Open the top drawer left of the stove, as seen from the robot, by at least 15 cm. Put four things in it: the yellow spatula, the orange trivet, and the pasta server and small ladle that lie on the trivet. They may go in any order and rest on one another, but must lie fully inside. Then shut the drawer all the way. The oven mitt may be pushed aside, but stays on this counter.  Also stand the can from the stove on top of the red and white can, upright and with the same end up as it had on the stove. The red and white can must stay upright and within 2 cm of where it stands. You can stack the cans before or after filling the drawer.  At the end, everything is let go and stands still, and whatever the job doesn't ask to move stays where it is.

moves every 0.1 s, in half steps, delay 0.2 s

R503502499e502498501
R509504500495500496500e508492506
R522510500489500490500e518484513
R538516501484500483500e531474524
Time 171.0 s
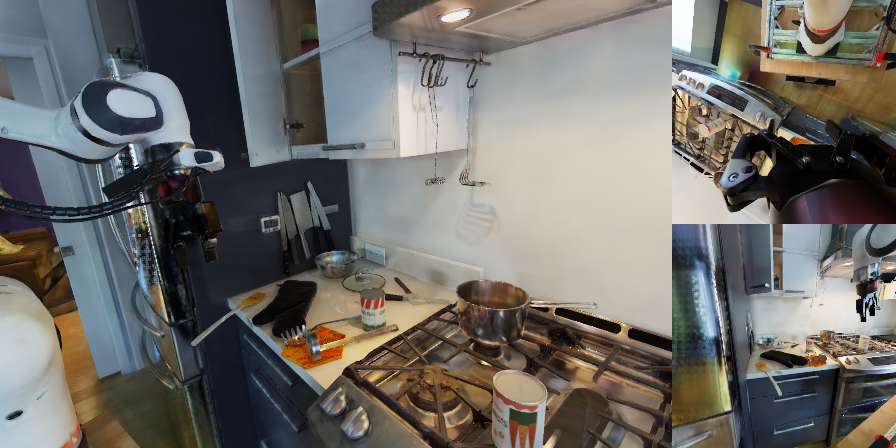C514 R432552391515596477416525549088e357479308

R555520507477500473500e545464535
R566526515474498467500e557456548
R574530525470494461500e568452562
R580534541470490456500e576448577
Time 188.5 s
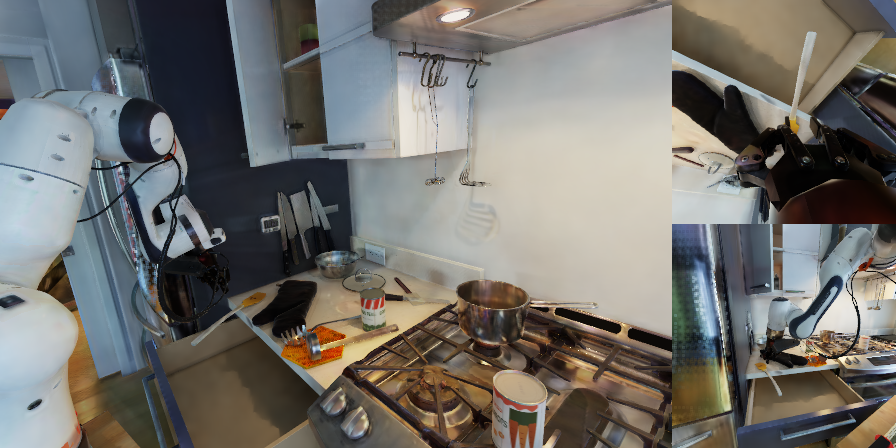C514 R395613506515595528410502543041e404486394

R519516534502512501500
R518516531502510501500
R520516528500510500500
R520516528500510500500
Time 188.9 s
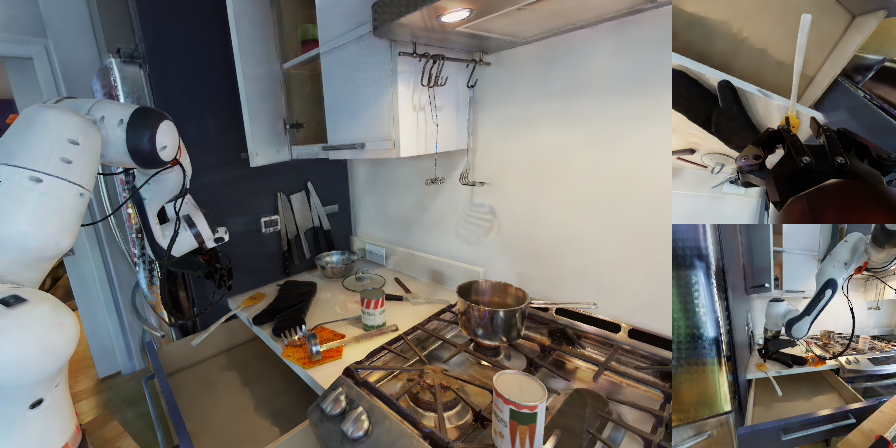C514 R396613511515595529412500548041e405489396

R519516525500510500500
R517518520500508500500
R516518512498506499500
R513518509
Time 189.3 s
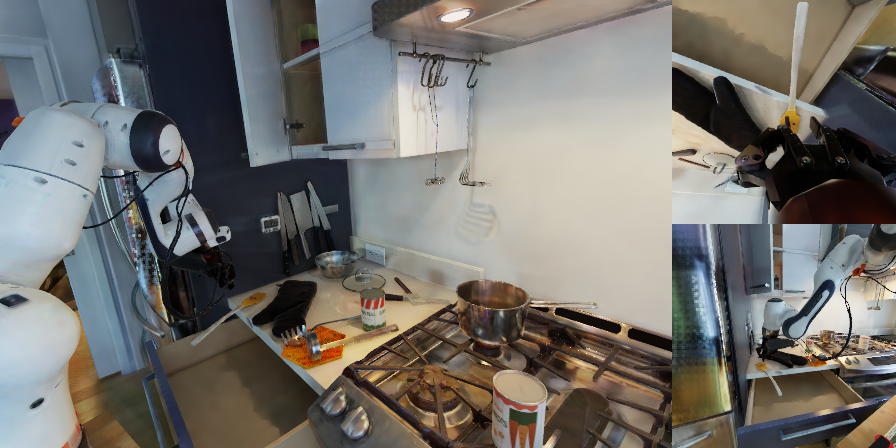C514 R397613513516594529414499550041e405490398

R514516507
R513516506
R513516504
R512514503
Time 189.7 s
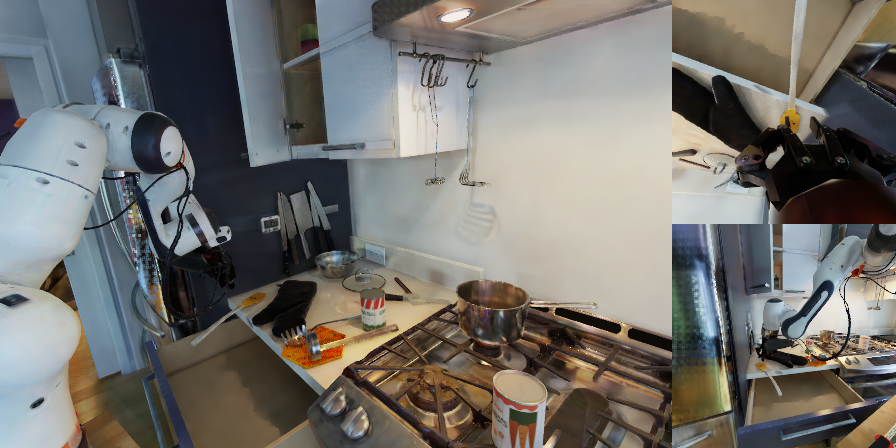C514 R397613514516594529414500551041e405491398

R507510504
R503506504
hold
hold
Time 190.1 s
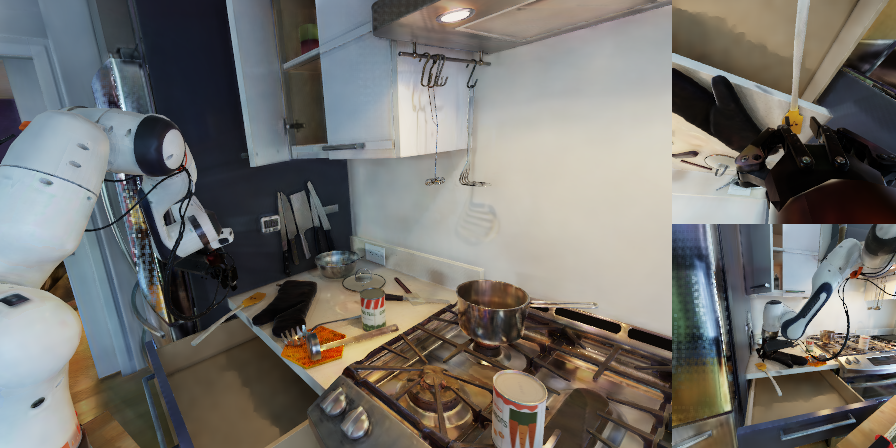C514 R399615514517595528415500552041e405492399

hold
hold
R502498496
R502498496
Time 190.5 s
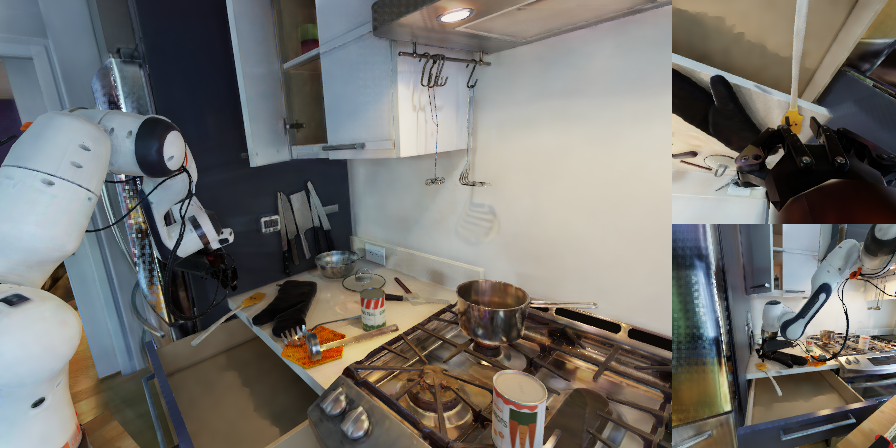C514 R398615515517595528415500552041e406492400

R502498496
R502498496
R502498496
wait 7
R503520499490500506500
R504544502480500513500
R501568507471498519507
R495580520471496524507
R490578529475496523505
R489574532483496521500
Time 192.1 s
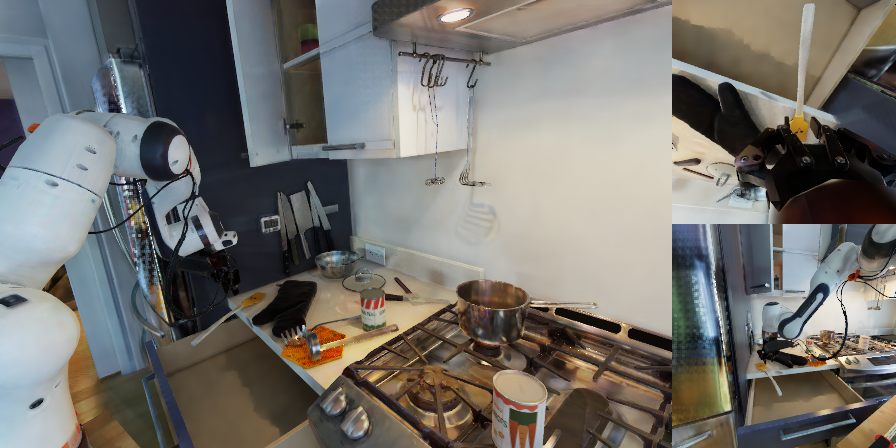C514 R400621512514598516416503554048e408496402

R487564531488496516500
R487554527491496513500
R486540524495496511500
R488534521497496510500
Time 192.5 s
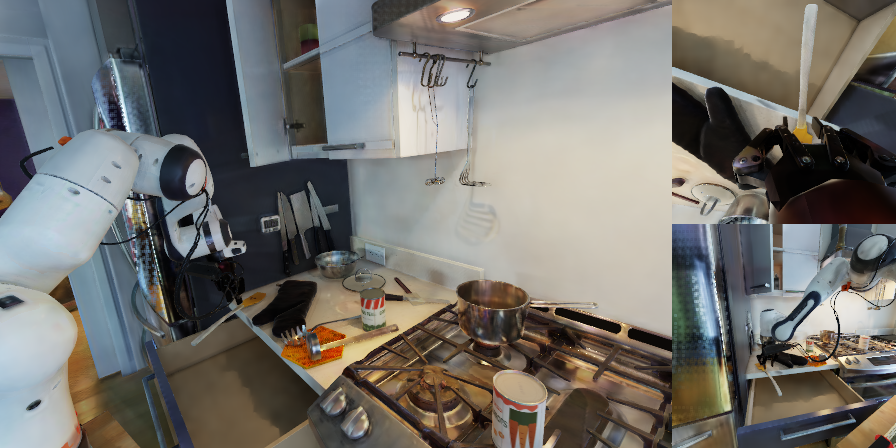C514 R400629513509599509415503553047e411503407

R489530519498496508500
R489528517498498508500
R489530517499498506500
R490530515499496506500
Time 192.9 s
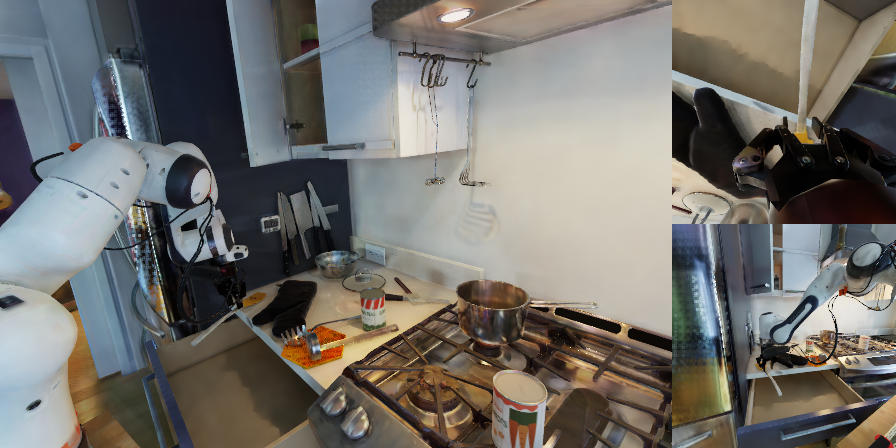C514 R400633514507599508415502553047e412507409

R490526515499496506500
R489522517500496504500
R491516518502496505500
R491512518502496505500
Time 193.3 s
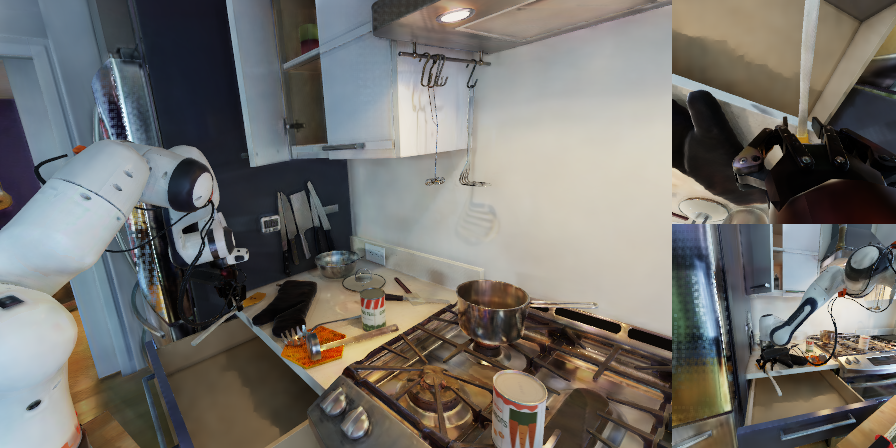C514 R400635513506600507415502553047e412508409

R493512519502496505500
R493512519502496505500
R492512516
R492510512500498504460
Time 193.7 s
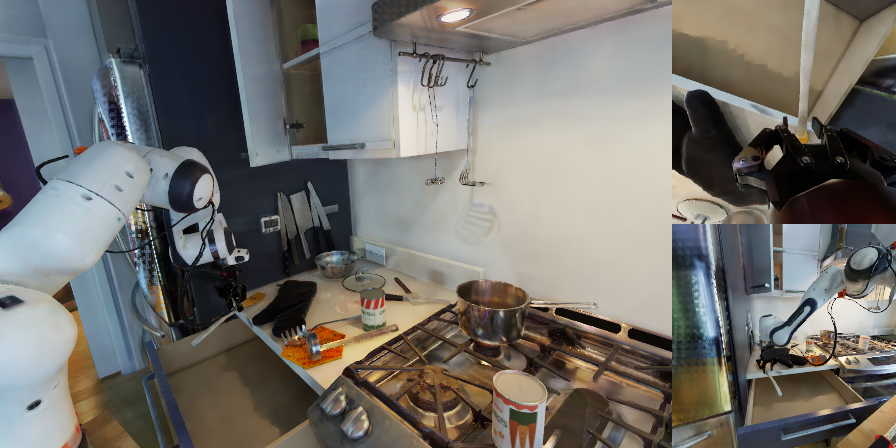C514 R400636514506600507415501552047e412509410

R494506508501500503460
R496500503501500503460
R498498499500500500466
R499496497500500500475
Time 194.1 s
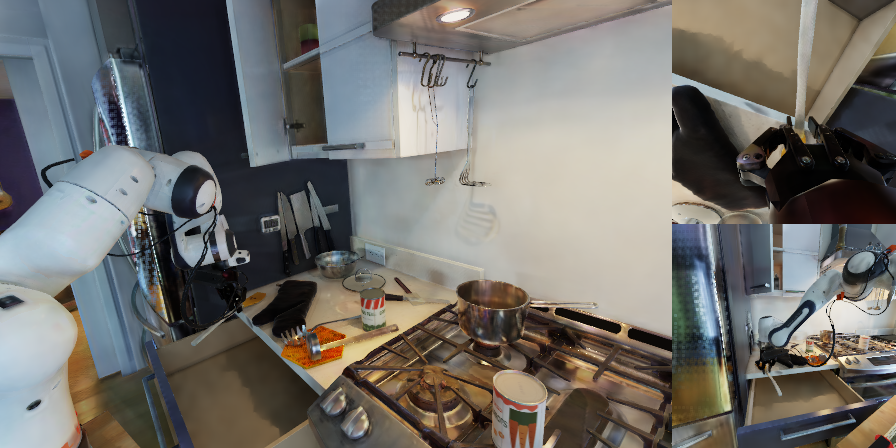C514 R399637516504600507414500552025e413511411

R499496497500500500483
R501496498500500500483
R501496498500500500483
R502496496
R502496496
R502496496
R502496496
R502496496
R502496496
R501498498
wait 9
R499470497
R495442496
R485418475500494500490
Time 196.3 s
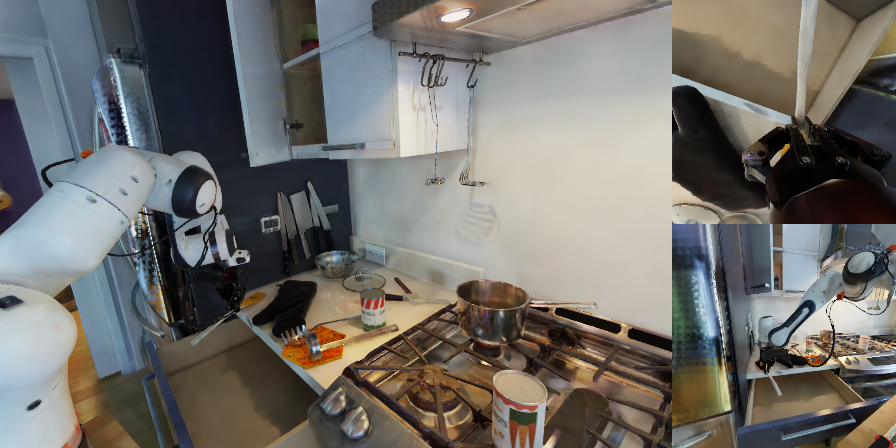C514 R399637516504600508414500551018e413510410

R477404451498488499490
R472420422495480497490
R468440402493474496490
R469460396493472496490
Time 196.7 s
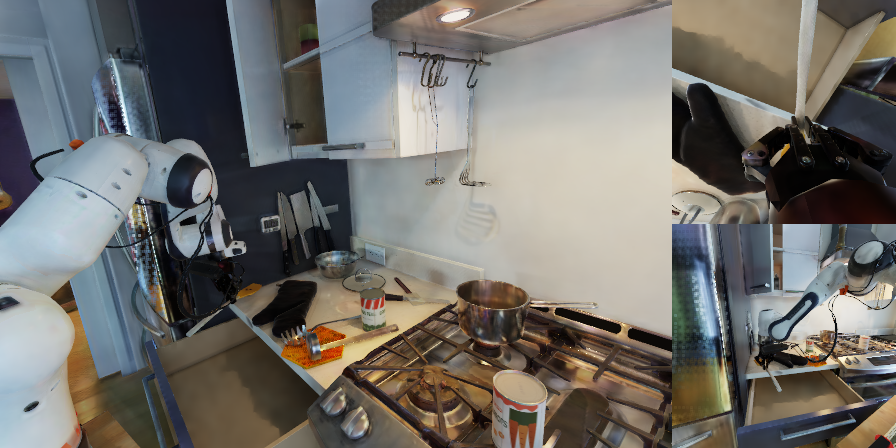C514 R395625514502599510412498547018e413503406

R471476399495464497490
R473486405496458498490
R479494421498452499490
R486500433500450500490
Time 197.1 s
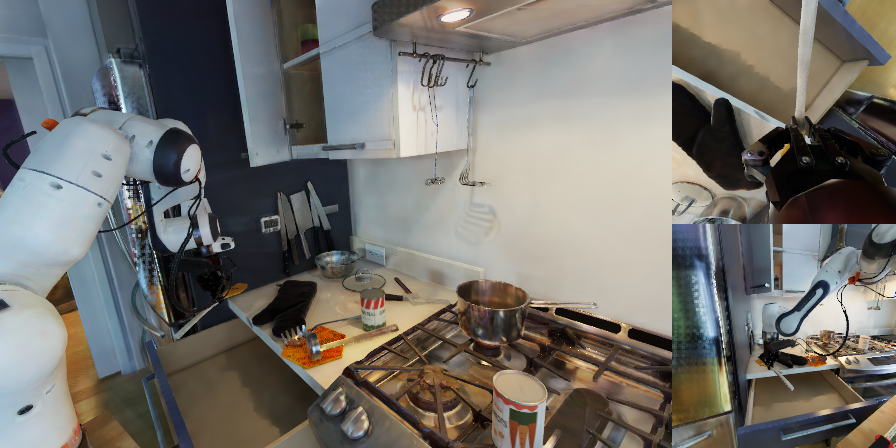C514 R390621499502600506405500531018e413493398

R492506449500448500490
R495510460502446501490
R497516470503446499490
R499520475503446499490
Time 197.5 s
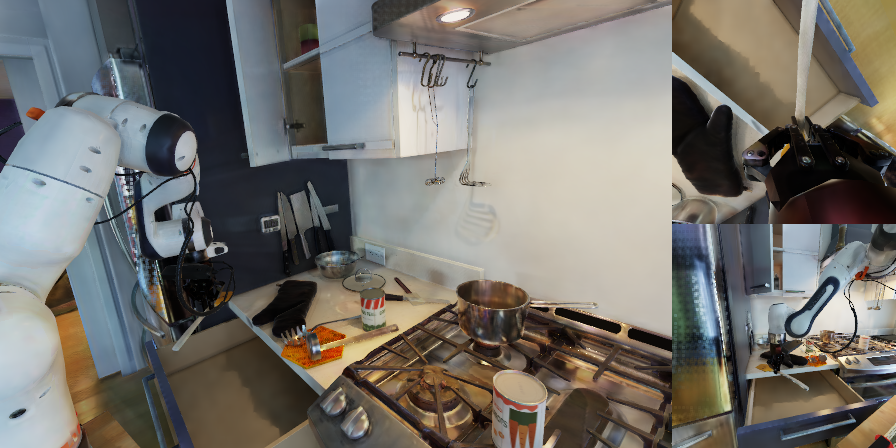C514 R387623488500600503400500506018e414489394

R498530481504446497490
R496540485503446499490
R495562493504450500490
R491580500504452502490
